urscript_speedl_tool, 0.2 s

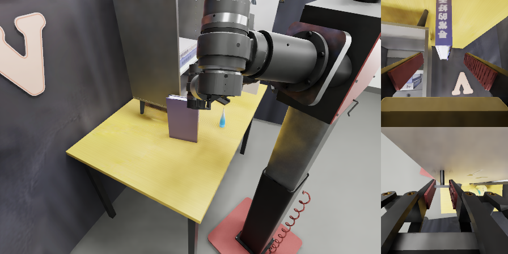R 391 289 1171, -17 94 -30, -87 0 49, 29. L 35 565 862, -82 52 24, -28 0 -96, 84. Camera 855, 0 66 75, 100 0 0

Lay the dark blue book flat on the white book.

speedl(in_tool([0.000, 0.000, 0.000, 0.00, 0.00, 0.00]), a=5) # right
rq_move(201) # right
speedl(in_tool([0.141, 0.002, 0.097, -0.04, 0.11, -0.01]), a=5) # left
rq_move(40) # left
